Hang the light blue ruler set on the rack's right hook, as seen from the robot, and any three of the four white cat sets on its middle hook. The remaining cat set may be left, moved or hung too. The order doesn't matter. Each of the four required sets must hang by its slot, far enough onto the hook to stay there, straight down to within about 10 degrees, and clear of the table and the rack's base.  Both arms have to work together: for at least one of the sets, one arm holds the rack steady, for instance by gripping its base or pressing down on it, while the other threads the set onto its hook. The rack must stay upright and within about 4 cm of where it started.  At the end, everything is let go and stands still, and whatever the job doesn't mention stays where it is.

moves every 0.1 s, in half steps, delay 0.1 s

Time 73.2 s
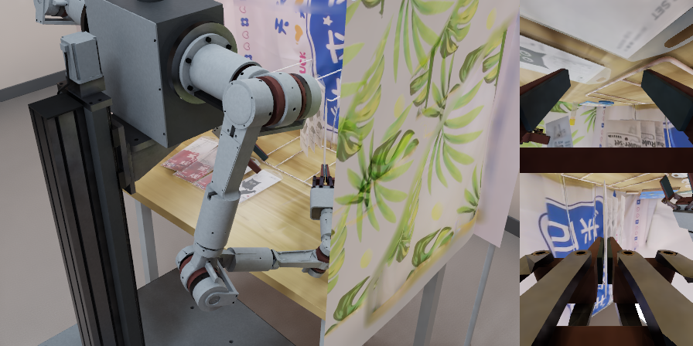C533 R547741622504497600400500504003e471722500 L507775672571566474526509596079e379731644

R502500504
R503500508
R506500511
R508502510
R508502510e518508495
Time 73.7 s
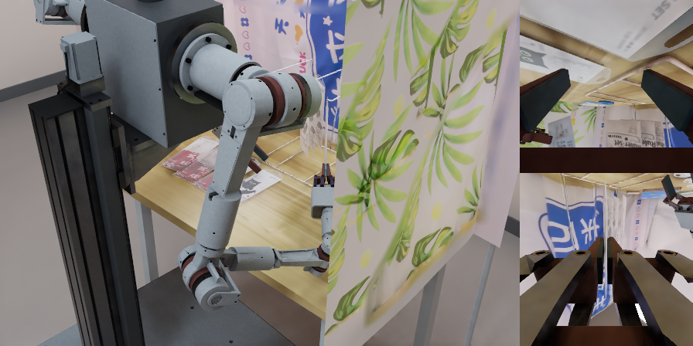C533 R548741624504497600400500504003e472723501 L507775672571566474526509596079e379731644

R508504510e520508493
R508506510
R509508511
R509506511
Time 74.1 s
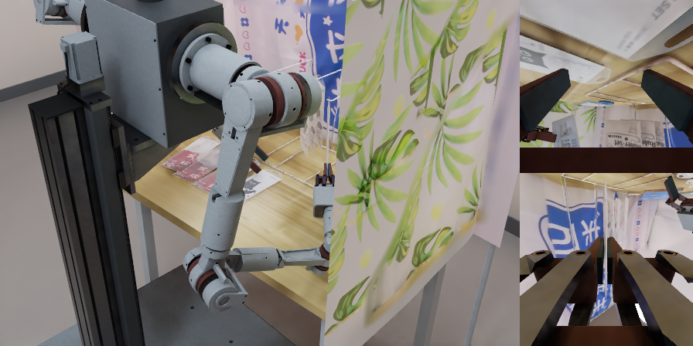C533 R550743626504497600400500504003e475724501 L507775672571566474526509596079e379731644

R509506511
R512506514
R516506518
R519504520e529510507
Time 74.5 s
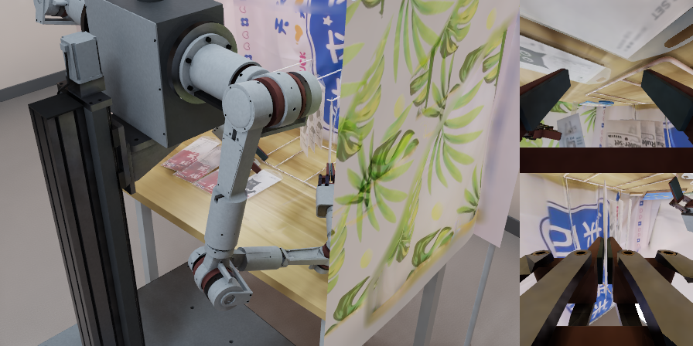C533 R552744629504497600400499504003e477725503 L507775672571566474526509596079e379731644

R519500523e530510509
R515500519
R509500511
R504500504
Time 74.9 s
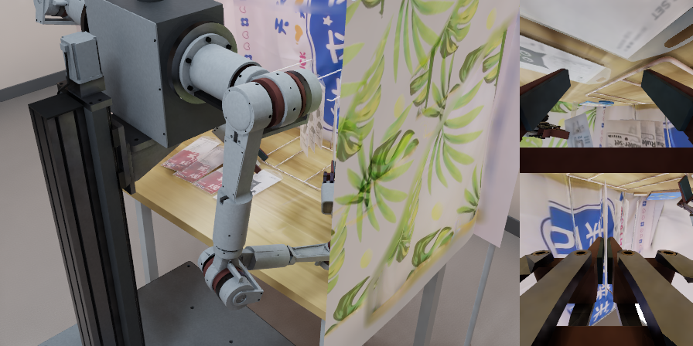C533 R555745633504497600400500504003e482727505 L507775672571566474526509596079e379731644

hold
hold
hold
R500500500500500500529
R500500500500500500529
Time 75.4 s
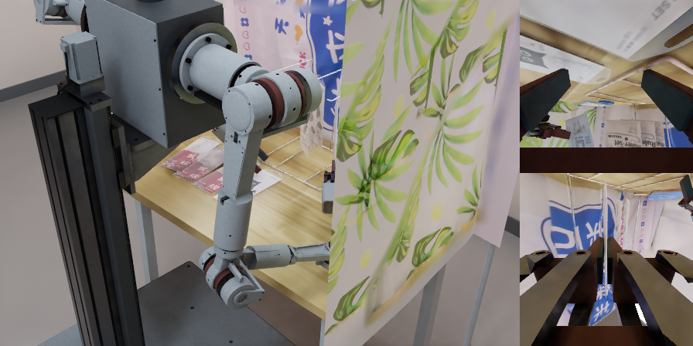C533 R556745633504497600400500504006e482727505 L507775672571566474526509596079e379731644

R500500500500500500523
R500500500500500500505
hold
hold
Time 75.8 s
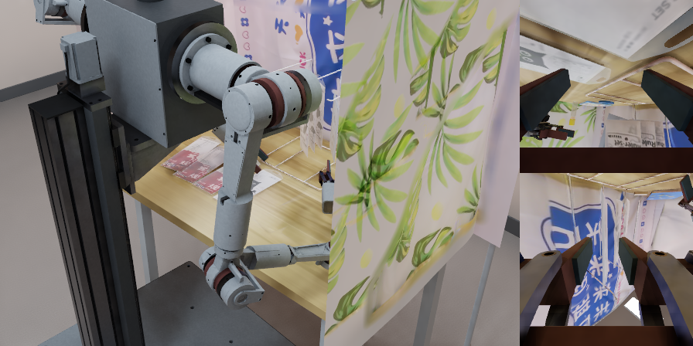C533 R556745633504497600400500504031e482727505 L507775672571566474526509596079e379731644

hold
R500500492 L499498499
R499500483 L500494500
R500502465 L499484499
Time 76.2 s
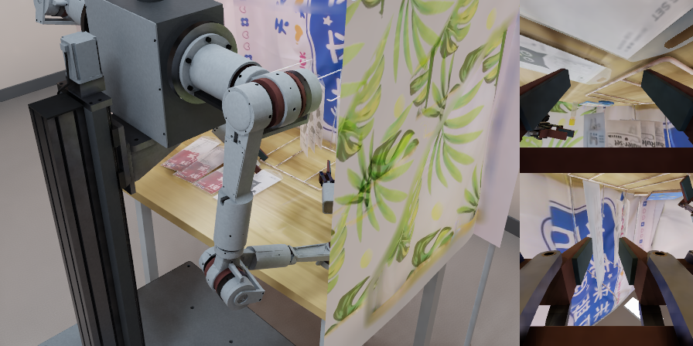C533 R556745633504497600400500504031e482727504 L507775672570566474526510596079e379731643

R499502450 L497474497
R485494448 L493468493
R472486450 L487464488
R466480463 L488468486
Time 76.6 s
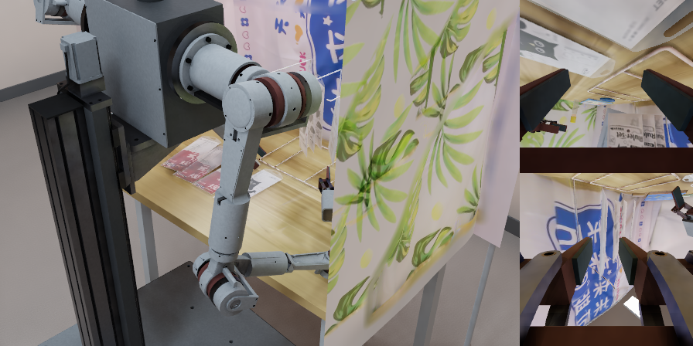C533 R554744623504497600400500504031e479725498 L505770671570567474526510596079e378731643

R460476472 L490474488
R469482483 L491482492
R480490490 L496490496
R490494496 L500496497
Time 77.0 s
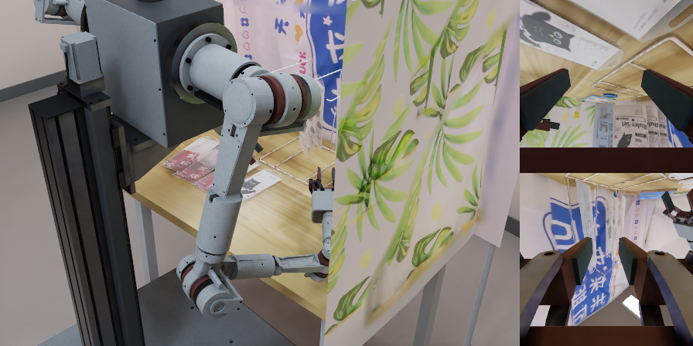C533 R547740617504498600400501504031e472722493 L503766669570567474526510596079e377731641

L500498497
hold
hold
hold
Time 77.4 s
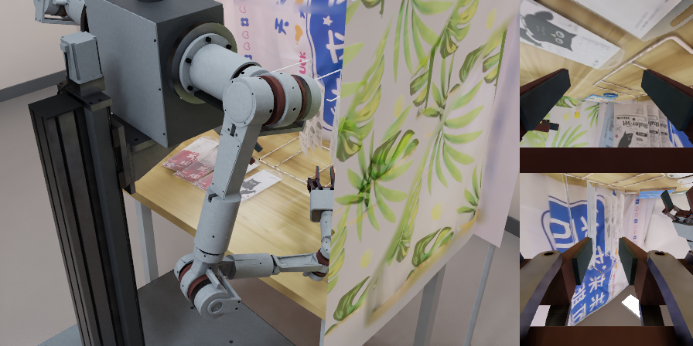C533 R547739617504497600400501504031e471721492 L503765669570567474526510596079e377731641

hold
hold
hold
hold
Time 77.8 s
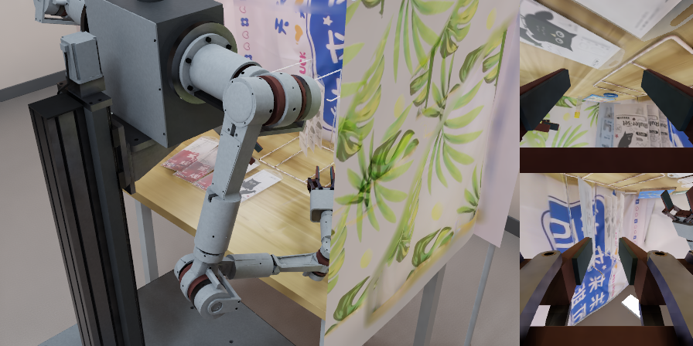C533 R547739617504497600400501504031e471721492 L503765669570567474526510596079e377731641

hold
hold
hold
hold
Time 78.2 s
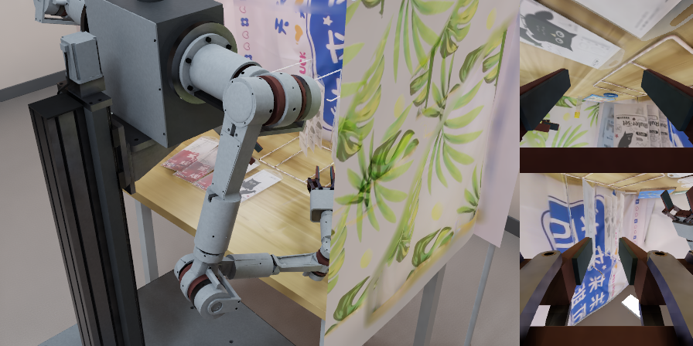C533 R546739617504497600400501504031e471721492 L503765669570567474526510596079e377731641

hold
hold
hold
hold
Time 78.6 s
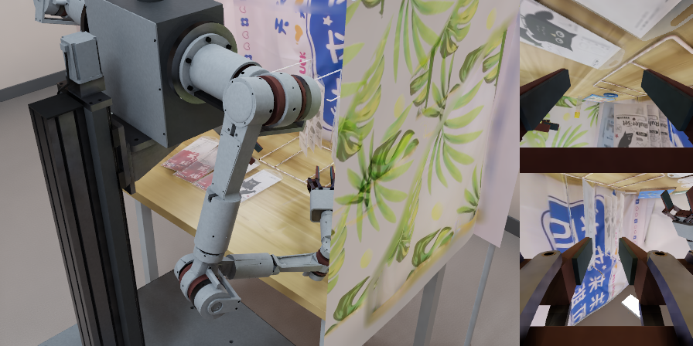C533 R546739617504497600400501504031e471721492 L503765669570567474526510596079e377731641

done
